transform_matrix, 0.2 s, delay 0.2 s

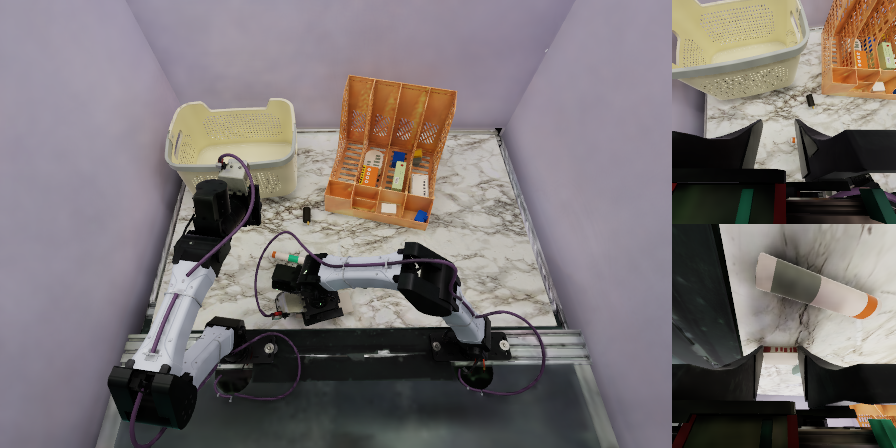R 111 49 13, 0 -3 -100, 97 25 -1, 52. L 308 259 231, 89 -14 -44, -15 -99 0, 53. Camera -173 45 944, 50 -1 -86, -1 -100 0
right matrix: -0.254 0.967 -0.002 0.111 0.967 0.254 -0.025 0.049 -0.024 -0.008 -1.000 0.013; gripper: 0.052
left matrix: 0.433 -0.154 0.888 0.308 -0.065 -0.988 -0.140 0.259 0.899 0.002 -0.438 0.231; gripper: 0.053

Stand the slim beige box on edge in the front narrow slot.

right matrix: -0.145 0.985 0.095 0.130 0.988 0.138 0.073 0.045 0.059 0.104 -0.993 0.068; gripper: 0.049
left matrix: 0.434 -0.155 0.887 0.308 -0.066 -0.988 -0.140 0.259 0.898 0.002 -0.439 0.231
